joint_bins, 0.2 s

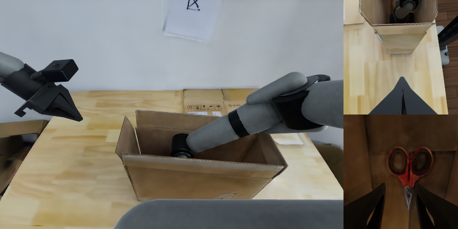R joints -60 1 -109 -81 65 41 2, 305 63 37, -6 15 -99, 99 -8 -7, 37. L joints -105 87 -106 -100 40 -16 -75, 331 276 380, -5 -57 -82, -100 9 0, 0. Torso joints 699. Base. Camera 66 62 671, 69 -1 -72, 0 -100 1

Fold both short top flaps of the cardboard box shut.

119 132 132 118 133 131 130 107 128 128 128 128 128 128 128 0 128 128 128 128
